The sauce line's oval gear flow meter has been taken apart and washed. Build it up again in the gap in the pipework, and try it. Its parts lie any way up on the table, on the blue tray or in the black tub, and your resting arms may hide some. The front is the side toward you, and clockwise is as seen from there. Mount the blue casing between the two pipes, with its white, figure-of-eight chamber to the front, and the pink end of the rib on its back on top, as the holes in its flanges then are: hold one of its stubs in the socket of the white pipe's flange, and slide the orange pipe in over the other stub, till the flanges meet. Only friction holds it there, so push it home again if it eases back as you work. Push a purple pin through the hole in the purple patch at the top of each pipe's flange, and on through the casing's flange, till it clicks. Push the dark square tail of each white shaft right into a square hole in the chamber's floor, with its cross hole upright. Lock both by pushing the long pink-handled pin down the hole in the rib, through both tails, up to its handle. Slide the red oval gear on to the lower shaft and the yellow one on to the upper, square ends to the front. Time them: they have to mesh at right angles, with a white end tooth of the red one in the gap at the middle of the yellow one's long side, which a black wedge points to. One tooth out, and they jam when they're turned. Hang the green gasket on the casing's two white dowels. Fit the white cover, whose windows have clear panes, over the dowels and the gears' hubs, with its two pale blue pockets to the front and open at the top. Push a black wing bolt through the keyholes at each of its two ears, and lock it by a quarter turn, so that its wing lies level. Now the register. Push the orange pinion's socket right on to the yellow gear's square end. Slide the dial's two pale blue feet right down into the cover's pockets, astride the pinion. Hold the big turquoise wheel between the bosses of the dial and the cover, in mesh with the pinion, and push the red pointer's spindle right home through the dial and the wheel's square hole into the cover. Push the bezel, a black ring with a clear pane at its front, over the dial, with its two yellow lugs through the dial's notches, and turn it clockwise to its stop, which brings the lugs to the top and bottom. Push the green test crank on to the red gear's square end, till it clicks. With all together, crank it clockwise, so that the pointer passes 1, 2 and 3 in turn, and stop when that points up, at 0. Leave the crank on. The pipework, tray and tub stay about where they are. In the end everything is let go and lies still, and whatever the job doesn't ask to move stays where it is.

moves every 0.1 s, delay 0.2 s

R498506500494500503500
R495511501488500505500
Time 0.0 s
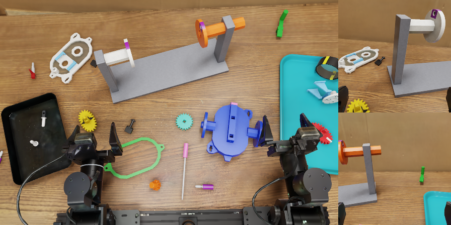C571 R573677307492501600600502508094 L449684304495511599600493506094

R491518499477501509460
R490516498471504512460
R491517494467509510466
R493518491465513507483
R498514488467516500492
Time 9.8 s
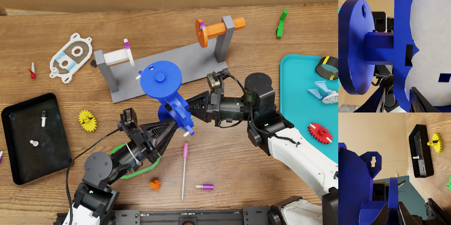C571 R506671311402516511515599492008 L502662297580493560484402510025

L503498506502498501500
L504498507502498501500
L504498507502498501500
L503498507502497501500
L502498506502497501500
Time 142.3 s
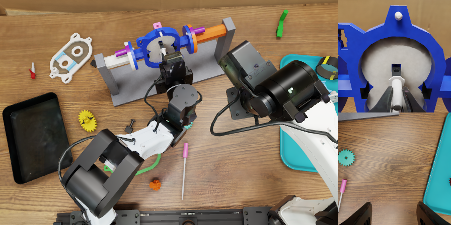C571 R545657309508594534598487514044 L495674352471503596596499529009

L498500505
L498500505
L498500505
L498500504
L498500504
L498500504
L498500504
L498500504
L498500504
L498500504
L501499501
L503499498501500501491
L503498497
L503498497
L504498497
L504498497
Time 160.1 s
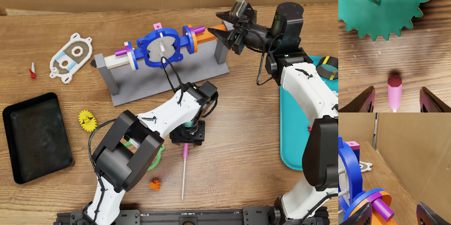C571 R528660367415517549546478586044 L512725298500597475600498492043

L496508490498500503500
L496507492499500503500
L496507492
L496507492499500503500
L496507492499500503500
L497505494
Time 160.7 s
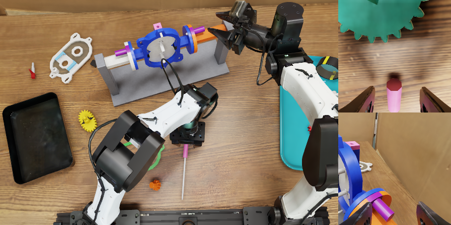C571 R528660367415517549546478586044 L512727298500597475600498492043

L497504497
L498502499
L498502499
hold
hold
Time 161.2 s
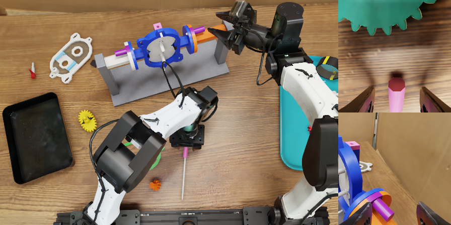C571 R528660367415517549546478586044 L511728296498597474600500492043

hold
hold
L500500500500500500462
L500500500500500500462
L500500500500500500484
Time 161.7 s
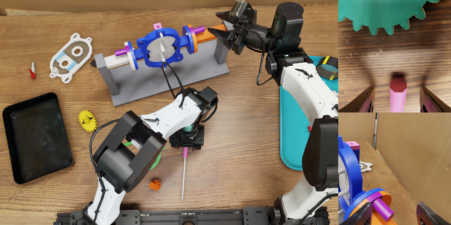C571 R528660367415517549546478586044 L511728296498597474600500492033

L500500500500500500493
L500500500500500500493
L500500500500500500493
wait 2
L500496501
L499493501
L500481505
L500469507
L509452523508502494490
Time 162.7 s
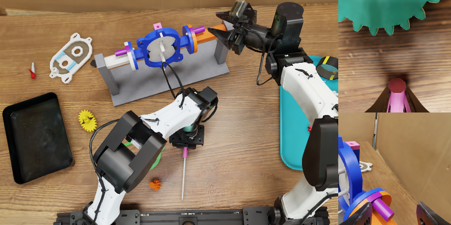C571 R528660367415517549546478586044 L510728295497596473600501492013

L517440538515504488490
L522428552523508484490
L522421560529511481490
L517417561531512482490
L511415557531513485490
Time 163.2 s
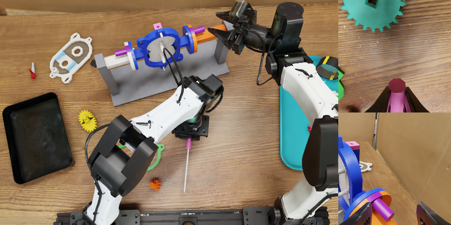C571 R528660367415517549546478586044 L514714303502598483599496487013

L506411552532513487490
L502407548533512488490
L497402543533511489490
L493398540534510490490
L488396533534509491490
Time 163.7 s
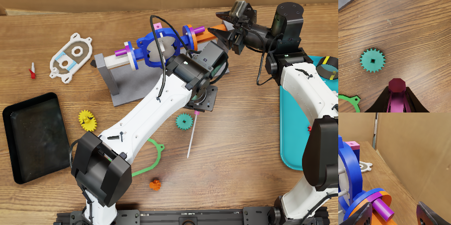C571 R528660367415517549546478586044 L520687321518597516595487471013

L484395528535508492490
L480393521535507494490
L476392516534506495490
L472392509534504496490
L468394504534503497490
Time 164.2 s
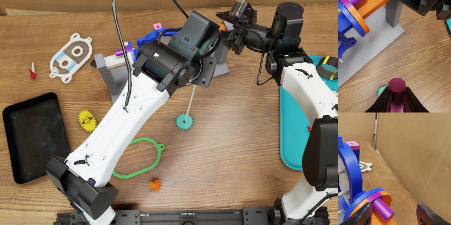C571 R528660367415517549546478586044 L518655333531582547590491457013

L464395497534502498490
L461395492534501498490
L459401491532499499490
L459407491531497499490
L464433511526493497490
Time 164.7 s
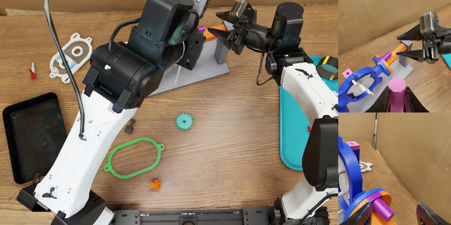C571 R528660367415517549546478586044 L510622335536559573588504453013

L468457529522489494490
L469488547515486493490
L470514557509485493490
L471525551506486493490
L473530542504488493490
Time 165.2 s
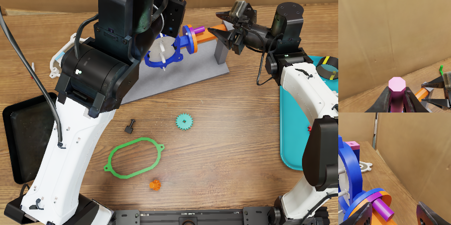C571 R528660367415517549546478586044 L502603345532531590593508464013

L480527525502492495490
L484518511501495497490
L489504502501497498490
L489493498502498499490
L489485496504498498490
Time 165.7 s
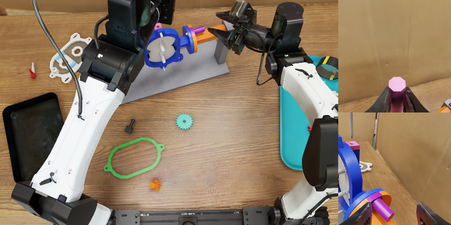C571 R528660367415517549546478586044 L496617363522524595597503476013

L488485496504498499490
L488486496503498499490
L488485496503498499490
L490485495503498499490
L494485494503499499490
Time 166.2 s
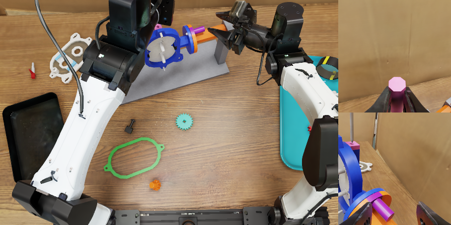C571 R528660367415517549546478586044 L495619363521525594597503477013

L496486494503499499490
L497490496
L499495499
hold
hold
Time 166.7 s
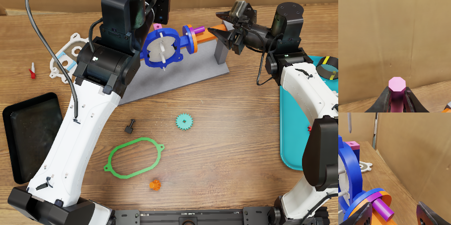C571 R528660367415517549546478586044 L493615362520522595598503479013

hold
hold
hold
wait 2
L501502501
L501502501
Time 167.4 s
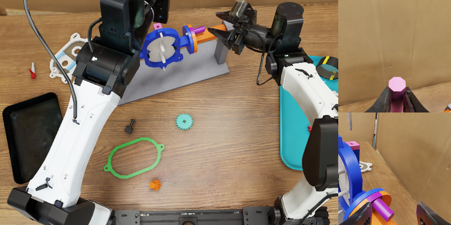C571 R528660367415517549546478586044 L493614362520521596598502479013

L501502501
L501504502
L502506503499501500490
L502509504
L501511505498501500490
L501513505
L501515506497501500490
L502517507496501500490
L502517506496501501490
L503517506497501501490
L503516505497501501490
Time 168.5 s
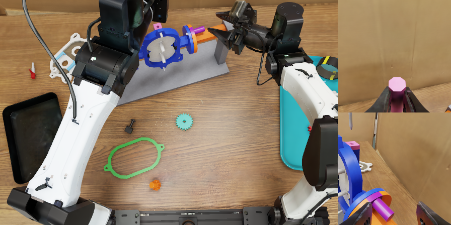C571 R528660367415517549546478586044 L492614362519521596598502480013

L503516505497501501490
L503516505497501501490
L503516505497501501490
L503516505497501501490
L502514504497501501490
L502508503
L501502501
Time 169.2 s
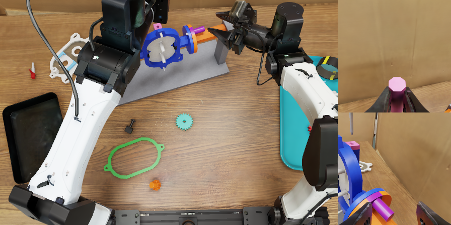C571 R528660367415517549546478586044 L492617363519523595598502480013

hold
hold
hold
L499501500
L499502501499500499490
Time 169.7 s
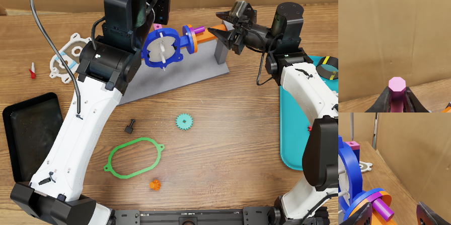C571 R528660367415517549546478586044 L493619364520524595598502479013

L499504501
L499504501
L500506502498500499490
L500507503
L500507503
L500507502498500499490
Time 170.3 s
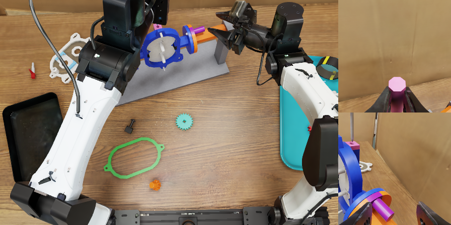C571 R528660367415517549546478586044 L492619364520525595598502479013

L500505502
L500504501
L500503501
L500502501
L500504501
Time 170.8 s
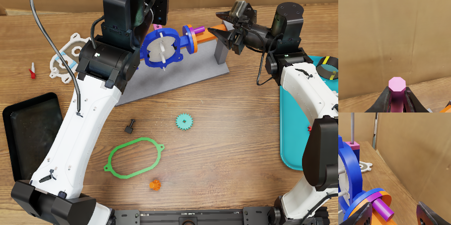C571 R528660367415517549546478586044 L492621365521526594598501479013

L499505502498500500490
L499506502
L499506502497500500490
L500503501
hold
L499496500
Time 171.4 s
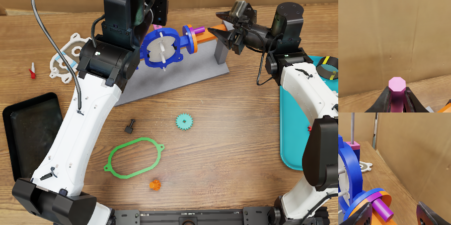C571 R528660367415517549546478586044 L492623365521528594598500478013

L499494499
L499494499
L499494499
L499494499
L499494499
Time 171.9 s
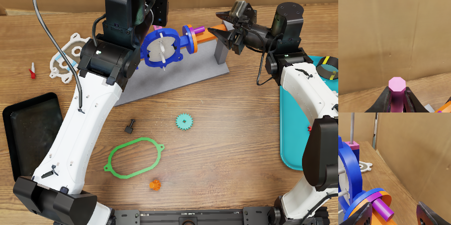C571 R528660367415517549546478586044 L492624366521530593598500478013

L499494499
L499495499
L499496499
L499497499
L499497499
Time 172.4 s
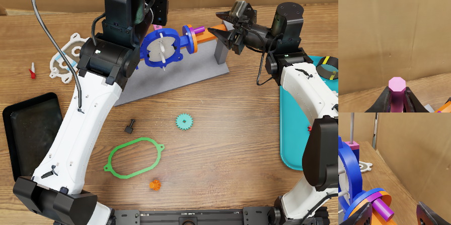C571 R528660367415517549546478586044 L492624365521530593598500478013

L499497499
L499497499
L499497499
L499497499
L500497499
L500497499
L500497499
L500498499
L501501499
L502504498
L502512498
L502520498
L502528497
L503535499497500502490
L503540500496500502490
L503541499496500502490
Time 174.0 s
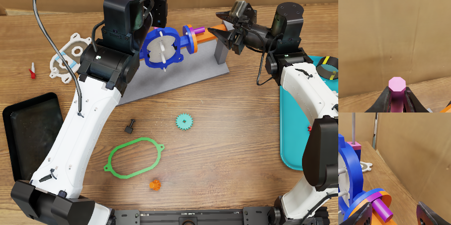C571 R528660367415517549546478586044 L491625365520526594598499479013

L503538498497500502490
L502535497497500502490
L502534496
L502536496497500502490
L502537496497500502490
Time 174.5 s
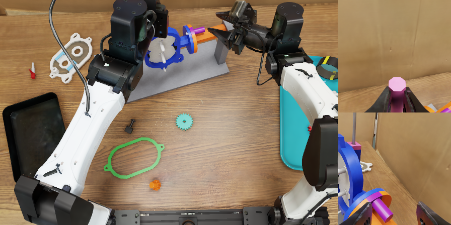C571 R528660367415517549546478586044 L492635366520527594598499479013

L501538497497500502490
L501538497497500502490
L501537496497500502490
L502533496496501502490
L502531496496501503490
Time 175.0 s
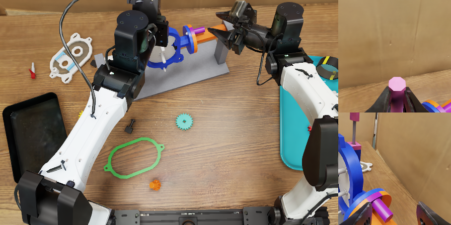C571 R528660367415517549546478586044 L492644366520526594598499479013

L502528496496501503490
L503529496496501503490
L503529496496501503490
L503528497496501503490
L502528497496501503490
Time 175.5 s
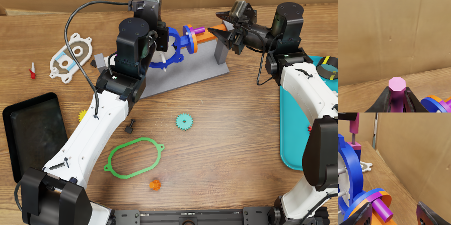C571 R528660367415517549546478586044 L491648365520526594598498479013

L502529497496501503490
L503528497496501503490
L503526497496501503490
L503524497496501503490
L503524497496501503490
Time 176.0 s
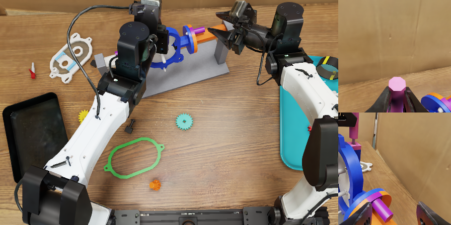C571 R528660367415517549546478586044 L491650365521525595598498479013

L503524497495501503490
L503523497495501503490
L501521498496500503490
L500519498496500502490
L500517499496500502490
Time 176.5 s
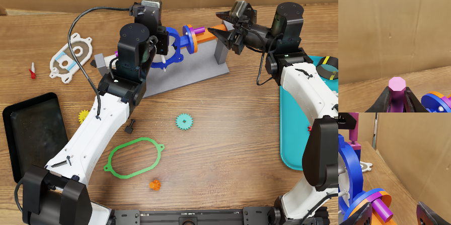C571 R528660367415517549546478586044 L491651365521525595598499479013

L500514499496500502490
L500514499496500502490
L500512500497500502490
L500510500
L500509500
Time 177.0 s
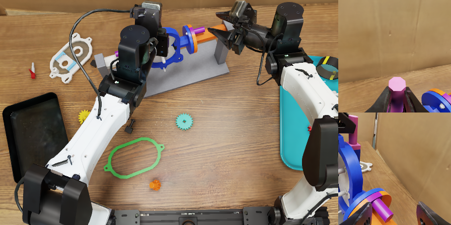C571 R528660367415517549546478586044 L491653365521526594598499479013

L500509500
L500509500
L500509500
L500509500
L500508500
L500508500
L500508500
L500508500
L500508500
R510502501497505497500 L499504500499500501523
R520504503493509494500 L498499501500500500523
R542509502488518487500 L498496502501500500516
R558506503489524481500 L502496501
R568507505493525477500 L503495497
R571514507495523474500 L504494494501503498500
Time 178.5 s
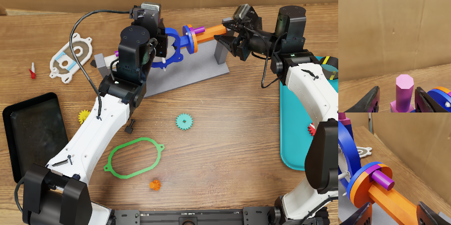C571 R536670366423534553554492584044 L490654365518527595598501481034

R572527501491520473500 L502491486
R573535496488518472500 L500487480
R572533488487515472500 L498478472
R572533483485512472500 L497469468502502498500
R570533473482509472500 L492467467501502500500
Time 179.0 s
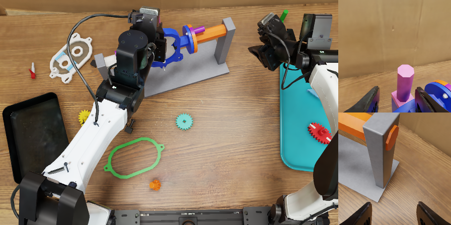C571 R564683362456567559574490567044 L489654361519529594598501480035

R569532468480507473500 L487459469503501501500
R567531460477504474500 L474467471499501506500
R565529454475502475500 L463482475495502512500
R561523447473500477500 L456495475490504515500
R559518442470498478500 L455499474488506515500
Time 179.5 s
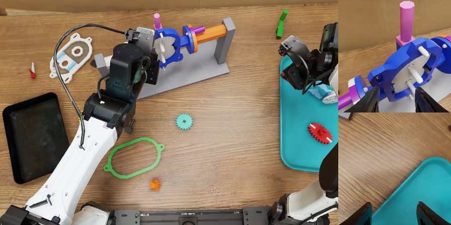C571 R591697345488592537579487560044 L482662346514551585597509478035

R555510439469495480500 L460495468487509512500
R552505438468493482500 L463491465488511510500
R542501450474492486500 L469486461488512506500
R533499462479492489500 L473484458488513503500
R521499480487494493500 L475483468489515502500
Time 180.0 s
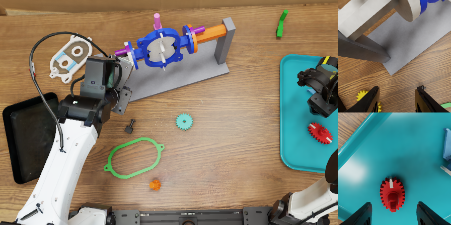C571 R610702318509599495577496564044 L461682325500586551592520466035

R512500492493495496500 L476484480491517501500
R507500499496496498500 L470492511493523503500
R504501500497497499500 L463504535493528504500
R503501501497498500500 L457516547493532504500
R503501501498498500500 L453521547494534503500
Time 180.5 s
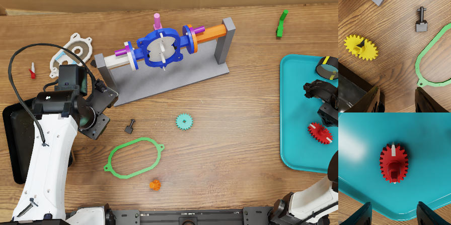C571 R617702310517597483574499568044 L446691306500599512583507444035

R502501501 L460512542499530501500
L466504537503524501500
L478490532509516501500
L486482530512508502500
L491478528513503502500
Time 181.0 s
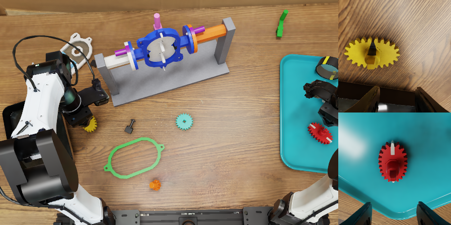C571 R617702311518597482572500569044 L432707313502599488558489419035

L491478528513500502500
L492479527513499502500
L492479527513499502500
L493482523512499502500
L496486516509499501500
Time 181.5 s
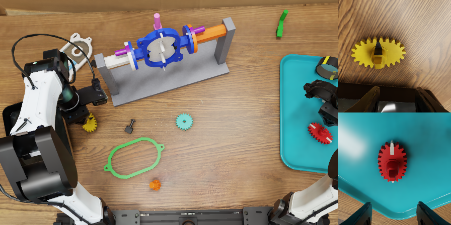C571 R617702311518597482572500569044 L431707315501599489553490416035

L498490509506499500500
L500492506504499500500
L501493504504499500500
L502495503
L502497501
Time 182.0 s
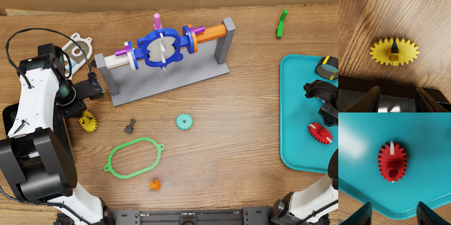C571 R617702311518597482572500569044 L429703319499600496554497416035

hold
L501502499
hold
hold
L501502499
L501502499
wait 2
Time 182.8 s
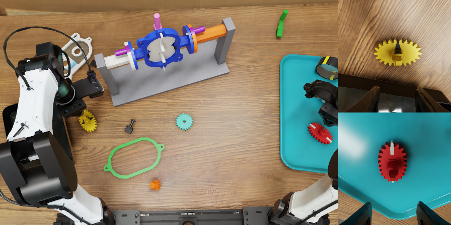C571 R617702311518597482572500569044 L429702320499600499554499416035

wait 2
R501506499
R502512498
R503523493
R503532490 L500501498
R501532487497499501500 L500501498
R501527488497498501500
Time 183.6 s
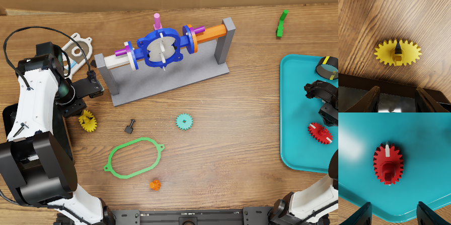C571 R619705311518597484573498568044 L429702320499600499554499416035

R500522490497498501500
R501520491497498501500
R500518492498498501500
R500516492
R499514492
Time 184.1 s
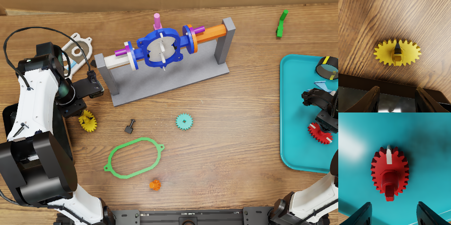C571 R620713309518597483573499568044 L429702320499600499554499416035

R499514493
R499515493
R499514493
R498511493
R498509493
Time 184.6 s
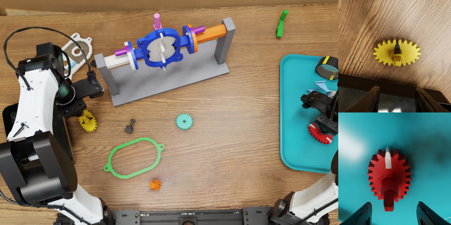C571 R621717308518597483573499569044 L429702320499600498554499416035

R498508494
R498507494
R498507494
R498507494
R498505496
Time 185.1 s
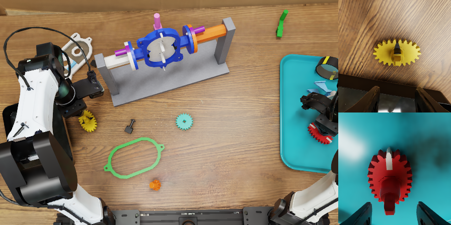C571 R621718308517597483573499569044 L429702320499600498554499416035

R500502498
R500501499
hold
hold
hold
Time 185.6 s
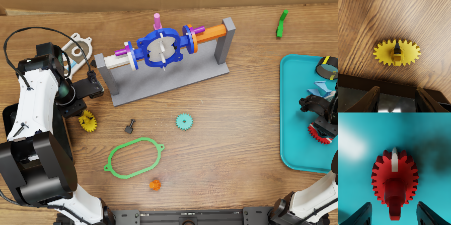C571 R620719306517597482572500570044 L429702320499600498554499416035

hold
R500500500500500500460
R500500500500500500460
R500500500500500500481
R500501500499500500491
R500500500500500500491
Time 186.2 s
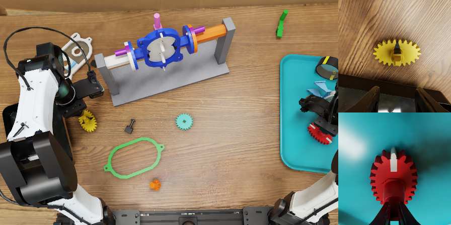C571 R620719306517597481572500570010 L429702320499600498554499416035

R500500500500500500491
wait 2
R498497500
R497493500
R495481502
R494469504500500499491
R482463518508500493491
R470461532516499486491
R447467534524498483491
R433475529528500482491
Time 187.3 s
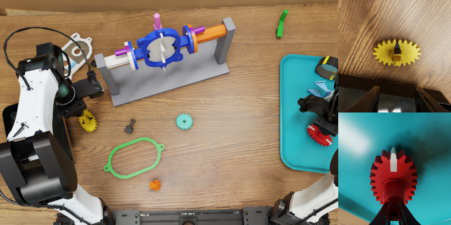C571 R616714306519596479570502571010 L429702320499600498554499416035

R425482517531503486491
R424485511535505490491
R426484501539507497491
R427483496541507502491
R431483500541508510491
